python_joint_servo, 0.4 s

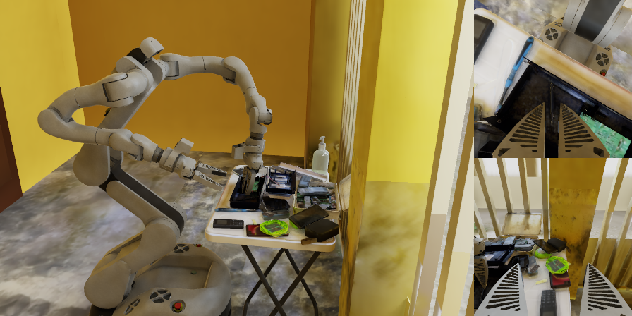R joints -127 2 9 -163 6 -18 6, 338 -256 196, 93 1 -38, 1 -100 -1, 119. L joints -42 24 116 -93 -12 1 -64, 410 -4 46, -15 -8 -99, -45 89 0, 24. Camera 544 -1769 843, -9 93 -34, 100 10 0
right.servo_j([-2.221, 0.041, 0.149, -2.841, 0.106, -0.306, 0.108])
right.gripper.move(0.119)
left.servo_j([-0.730, 0.412, 2.031, -1.623, -0.209, 0.020, -1.113])
left.gripper.move(0.024)

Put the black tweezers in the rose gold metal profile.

left.servo_j([-0.752, 0.379, 2.087, -1.598, -0.239, 0.003, -1.067])
